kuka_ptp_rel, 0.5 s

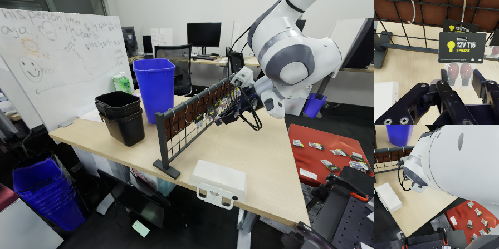R joints 44 10 -28 -138 137 166 40, 540 117 165, 63 28 -72, 40 -91 0, 37. Camera 229 513 460, 67 -51 -54, -61 -79 -1

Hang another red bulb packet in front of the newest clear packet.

PTP_REL {A1 -1.15, A2 0.29, A3 0.47, A4 -0.08, A5 0.03, A6 -0.62, A7 -0.48}
GRIP(26.3)
